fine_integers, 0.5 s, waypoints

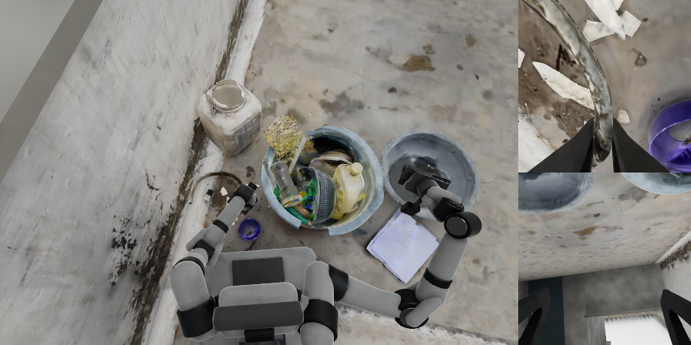R 364 -540 523, 73 -23 -64, 40 91 13, 89. L 405 75 69, 3 17 -98, -61 -78 -15, 14. Camera 61 -8 1404, 36 -2 -93, -7 -100 -1
36390,-53972,52323,5281,22020,-756,8902,40498,7509,6879,-28090,9562,447,1423

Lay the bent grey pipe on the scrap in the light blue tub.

36391,-53974,52310,5280,22024,-761,8966,39706,9850,19983,-23859,17152,-757,0
